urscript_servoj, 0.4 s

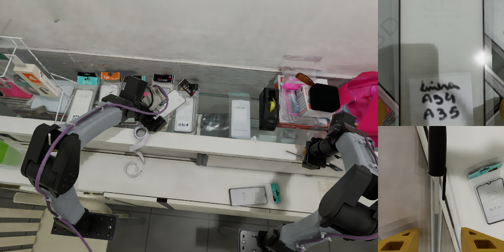R joints -24 108 70 -53 0 79, 301 -442 23, -1 1 -100, -97 23 2, 31. L joints -19 113 73 -25 12 23, 415 135 34, 33 -33 -88, -70 -72 1, 93. Camera 54 -26 879, 36 2 -93, 10 -99 1
servoj([-0.4230, 1.8933, 1.2262, -0.9228, -0.0053, 1.3846]) # right
rq_move(170) # right
servoj([-0.3248, 1.9753, 1.2756, -0.4314, 0.2101, 0.3978]) # left
rq_move(0) # left

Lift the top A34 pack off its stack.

servoj([-0.4077, 1.8974, 1.2231, -0.9088, -0.0062, 1.4079]) # right
servoj([-0.3236, 1.9827, 1.2701, -0.4095, 0.2186, 0.4011]) # left
